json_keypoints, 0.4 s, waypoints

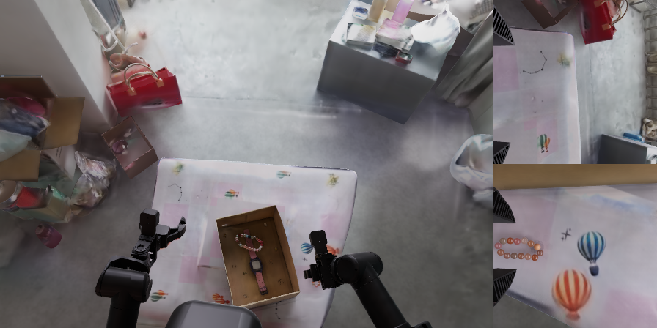R 340 -294 80, 15 0 -99, 25 -97 4, 49. L 469 227 204, 80 -12 -58, -14 -99 2, 94. Camera 78 -49 1401, 45 2 -89, 8 -100 1
{"right": {"points": [322.6, -293.8, 199.2, 331.7, -260.8, 79.1, 348.8, -327.4, 81.9]}, "left": {"points": [372.8, 242.1, 274.4, 461.1, 170.8, 205.1, 477.0, 284.1, 203.3]}}

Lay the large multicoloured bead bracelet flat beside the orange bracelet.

{"right": {"points": [313.0, -272.6, 243.6, 331.2, -226.5, 125.4, 371.5, -306.2, 134.6]}}
